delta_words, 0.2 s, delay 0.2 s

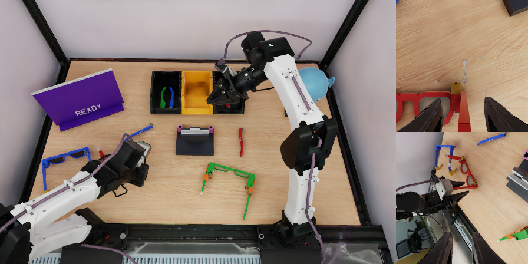R 51 682 497, -78 59 -19, 52 79 33, 18. L -180 894 371, 19 86 47, 93 0 -38, 37. Camera 964, 1 87 50, 100 -1 0

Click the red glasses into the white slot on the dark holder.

R right 0 close 1 L left 1 away 1 tipaway 0 close 37
